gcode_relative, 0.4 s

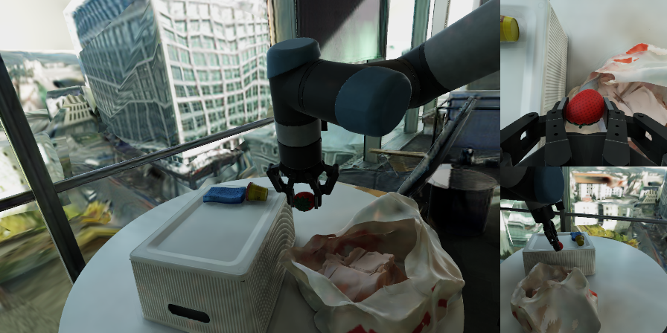R 532 92 227, 19 -22 -96, -77 -63 -1, 39. Camera 169 431 491, 80 -49 -34, -55 -83 -11

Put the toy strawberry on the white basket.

G91 G1 X99.0 Y33.0 Z5.2 A8.7 B7.4 C-1.5 S0.1
